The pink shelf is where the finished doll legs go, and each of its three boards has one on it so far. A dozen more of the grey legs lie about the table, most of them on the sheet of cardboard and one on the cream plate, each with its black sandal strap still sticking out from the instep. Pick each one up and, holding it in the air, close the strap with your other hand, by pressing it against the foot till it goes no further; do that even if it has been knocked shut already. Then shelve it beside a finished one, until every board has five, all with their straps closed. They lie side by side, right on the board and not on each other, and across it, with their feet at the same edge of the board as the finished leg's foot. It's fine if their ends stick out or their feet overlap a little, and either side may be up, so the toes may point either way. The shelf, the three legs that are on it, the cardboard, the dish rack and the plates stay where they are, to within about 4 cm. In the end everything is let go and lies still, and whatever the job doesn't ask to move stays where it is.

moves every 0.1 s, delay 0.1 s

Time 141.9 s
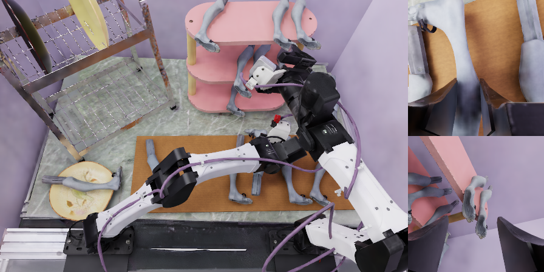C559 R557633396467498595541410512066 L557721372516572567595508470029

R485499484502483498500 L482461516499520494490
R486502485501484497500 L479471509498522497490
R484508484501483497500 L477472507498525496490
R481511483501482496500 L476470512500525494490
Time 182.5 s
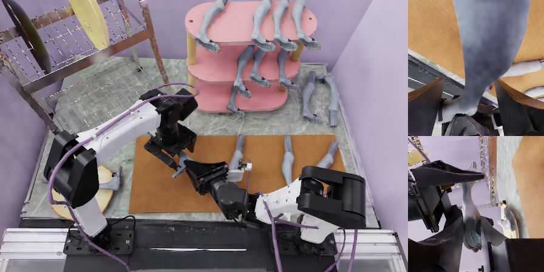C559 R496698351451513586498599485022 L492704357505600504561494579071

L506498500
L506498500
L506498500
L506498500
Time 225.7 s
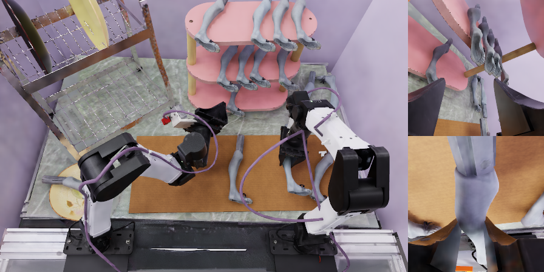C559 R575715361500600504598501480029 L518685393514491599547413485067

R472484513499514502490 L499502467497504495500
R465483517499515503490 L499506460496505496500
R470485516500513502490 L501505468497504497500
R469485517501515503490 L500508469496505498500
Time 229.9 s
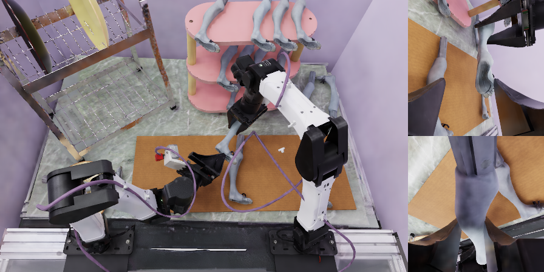C559 R534699382494600507570509430029 L518698357542508591542410489067

L510482513503500495500
L508483511503500495500
L508483511503500495500
L508483512503499495500
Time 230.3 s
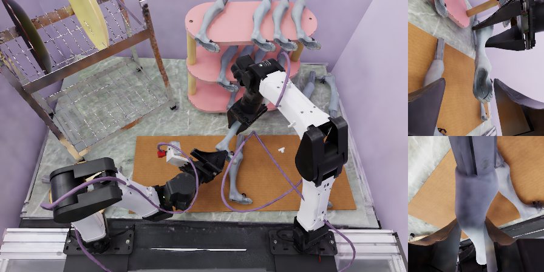C559 R534699382494600507570509430029 L520698360542508590541410489067

L508482511503499495500
L506482509503499495500
L504482506503499495500
L504482505503499496500
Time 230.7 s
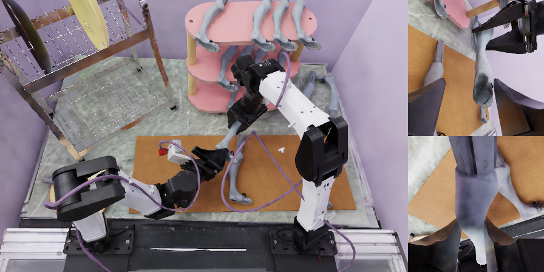C559 R534699382494600507570509430029 L521698361542508590541409489067

L504482505503499496500
L504482505503499496460
L503484505503499496460
L501488504502499497460
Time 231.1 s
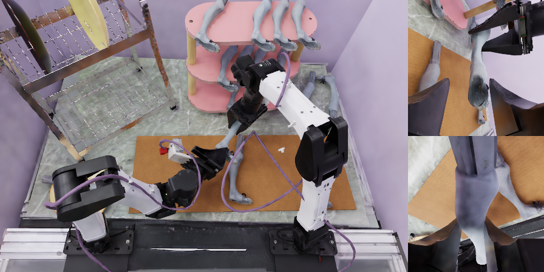C559 R534699382494600507570509430029 L522696362542506590539409488042

L498496502501499500470
L499498501501499500474
L499498501501499500478
L499498501501499500478
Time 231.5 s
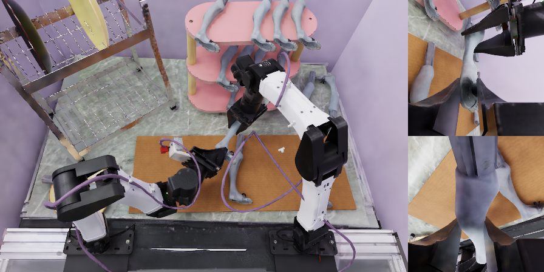C559 R534699382494600507570509430029 L522695362542505590538408487022

L499498501501499500478
L499498501
L499498501
L499498501
L499498501
L499498501
hold
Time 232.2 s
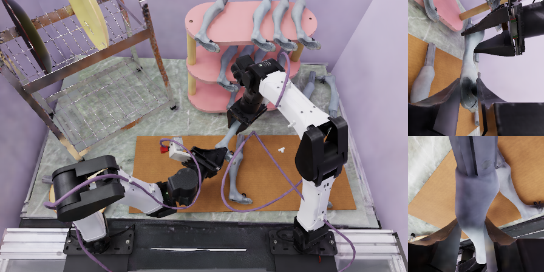C559 R534699382494600508570510430029 L522695362542505591538409487022

hold
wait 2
R501500499500500500540
R501500499500500500540
R498501496500501500540
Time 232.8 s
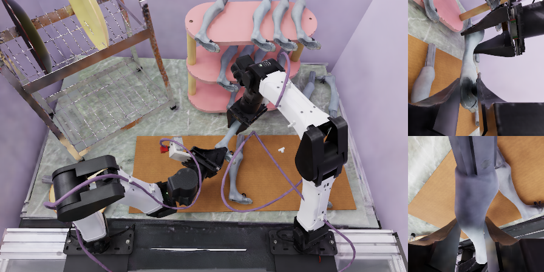C559 R534699382494600507570509430047 L522694362541504591539409486022

R494502494501502501507 L502499498
R489503488502503501500 L503500497499502498490
R487502485502504501500 L503500497499503499490
R488497489504504502500 L503500497499502499490
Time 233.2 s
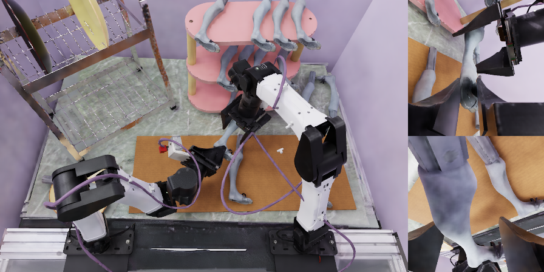C559 R533702378496600503571505429070 L521694363540504592539409487022

R489494494506504503500 L503500497
R492496497506504503500 L502500498
R493497498505504502500 L502501498
R493497499505503502500 L502501498
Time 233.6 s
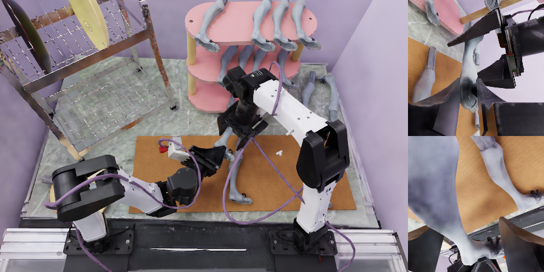C559 R530702372496600502570504428070 L521694363540504592539409487022

R493497501505503502500 L502501498
R495497500505502502500 L501501499
R496496500505501502500
R496496500505501502500
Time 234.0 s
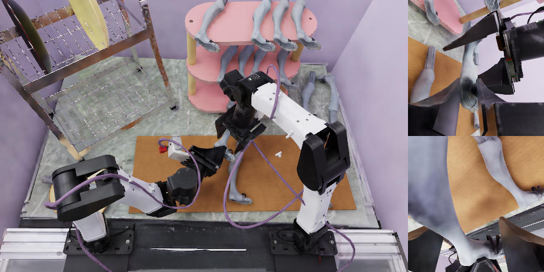C559 R529703370496600502569504428070 L521694363540504591538408487022

R496496502505501502500
R497496504505501502500
R498496506505501502500
R498496507505502502500
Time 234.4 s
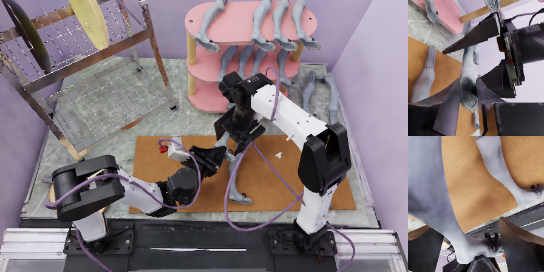C559 R528703369496600502570504428070 L521694363541504591538408487022

R498496506505502502500
R498496507505502502500
R499496506505501502500
R499497505504501501500
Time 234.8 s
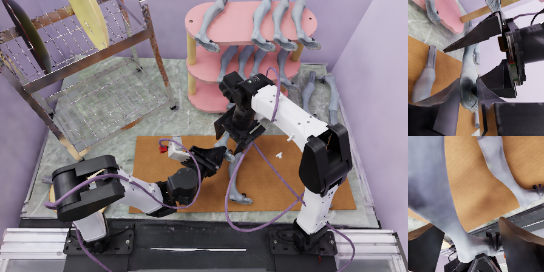C559 R528702369495600504569506428070 L521694363541504591538409487022

R500499504
R501501502
R501502501
hold
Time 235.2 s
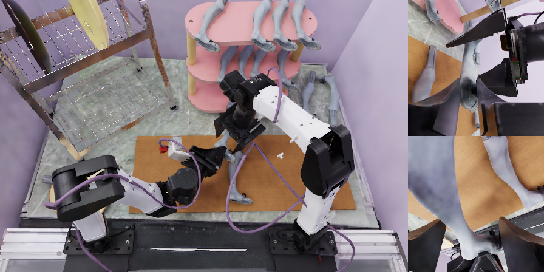C559 R527701370494600507568509427070 L521694363541504591538409487022

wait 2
R499501502
R497501504
R494500502
R492500501
R489500499
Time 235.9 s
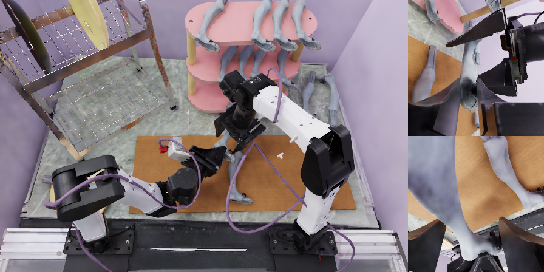C559 R527701370495600507568509427071 L521694363541504591538409487022

R490500500
R489500499
R487499498
R486499498 L500498500
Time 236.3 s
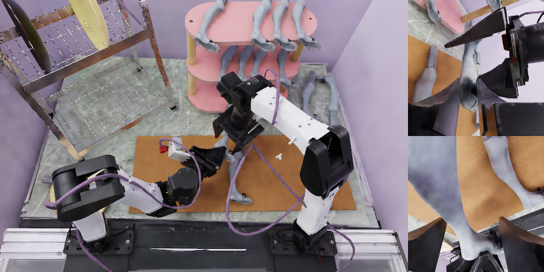C559 R527702370497600509569508428071 L521695363541505591539409488022

R486499498497500503500 L500497500
R487499498497500503500 L500497500
R487498498497500503500 L500496500
R487498498497500503500 L500496500
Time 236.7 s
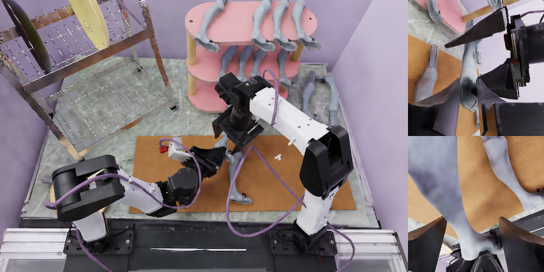C559 R527702370498600510569508428071 L521695363540505591539409488022

R487498498497500504500 L500497500
R487499498497500504500 L500497500
R488499498497500504500 L501497500
R491500498497500503500 L501497500
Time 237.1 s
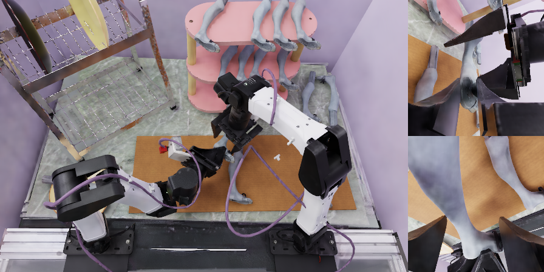C559 R525702370498600509568508428071 L521695363540505591539409488022

R495499499498500502500 L501497500
R495499499 L501497499
R495499499499500503500 L501497499
R496499499499500503500 L502497499
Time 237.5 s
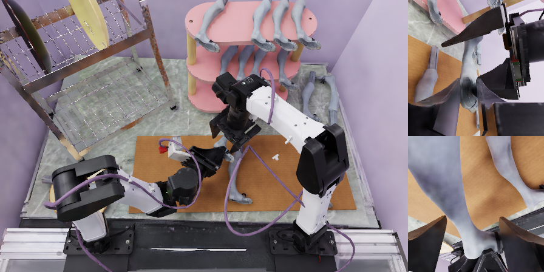C559 R525702370498600508568507427071 L521695363540505592539409488022

R497488501501500504500 L499501499
R499476503503500506500 L497505498500502499490
R501467504505500507500 L487516495499503500490
R503462504507499508500 L477530492498505502490
R505464504507499507500 L476538490497506505490
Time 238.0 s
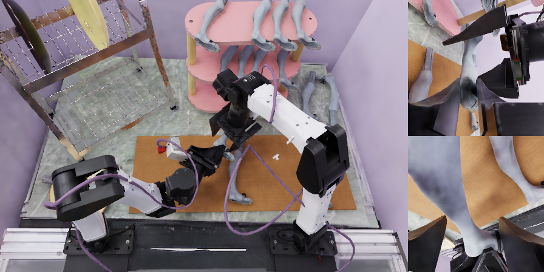C559 R523698370494600508568510427071 L520694363541502591535407486022

R524466500508498503493 L474529492498505504490
R541469498508498499493 L474515494500504502490
R553473496507497497494 L474508493501505501490
R561485492504496494495 L482492499504503500490
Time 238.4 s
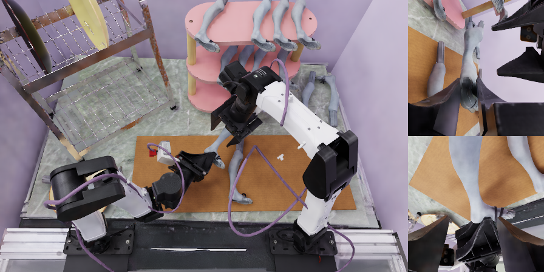C559 R523688370484598512567520428065 L513699360546503589535407485022

R562500486501495492495 L492477505506501499490
R563511483498494490500 L500470509507500500490
R552512485498494490500 L502479509505500502490
R552513488499493491495 L503481516504498505490
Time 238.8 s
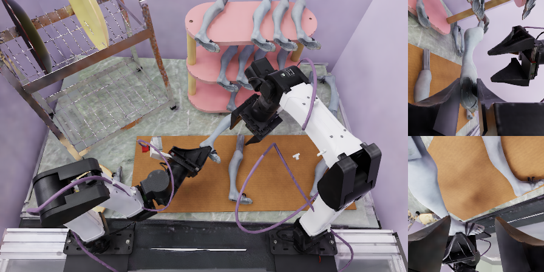C559 R537686368484598513568520429060 L511687361548492587525406477022

R553515488500493491495 L503488521502496508490
R559520488499493490500 L503487526502495509490
R550515491501494491500 L503494521501495509490
R548516494502493491500 L501501525499495511490
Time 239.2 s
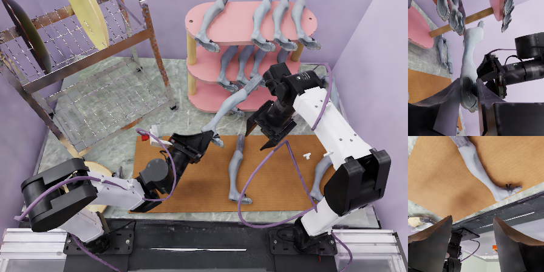C559 R548689365486599508570516430056 L512675367544483588521406472022

R550519496502493491500 L500506530497494512490
R556524497501494491500 L499504538496492513490
R549520497501494491500 L499507532496493511490
R548520497502493491500 L500512531495493512490
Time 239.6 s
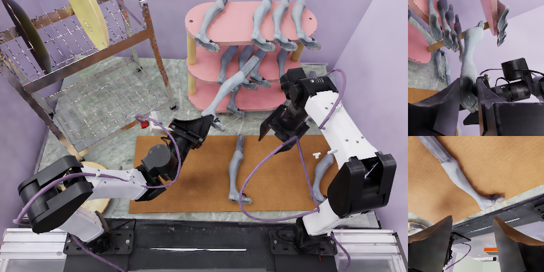C559 R559694365488599506572513431056 L511668375538481590523407471022

R549521496502492491500 L500519533494493513490
R556525495501493490500 L499519541493492514490
R549521494501494491500 L500523536493493513490
R548521493501493490500 L500527536492493514490
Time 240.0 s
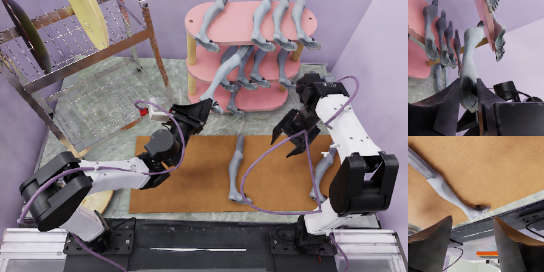C559 R570700365489599505573512433056 L510662385532481593526407472022

R549523492501492490500 L500529536491494514490
R556527490500493489500 L499527542491492513490
R550523490500494489500 L498527536492493512490
R550523490499493489500 L497529536491493512490
